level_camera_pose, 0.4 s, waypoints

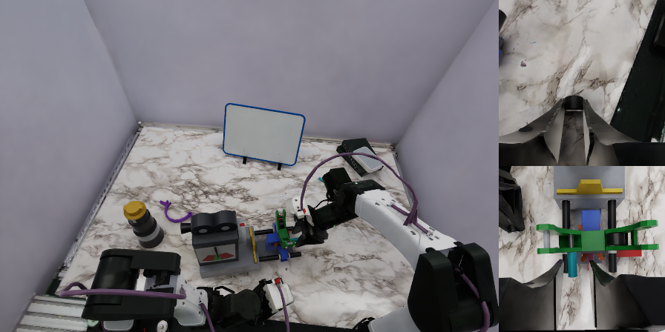R 155 686 304, -76 64 -12, -16 -1 99, 31. L 108 788 163, 87 39 31, 34 0 -94, 21. Camera 810, 2 78 63, 100 -3 0
R539672326424564488484499599031 L527697291587539531534500406021

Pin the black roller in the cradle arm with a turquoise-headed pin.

R538673324424564487483501599031 L527697291587538532534500406009
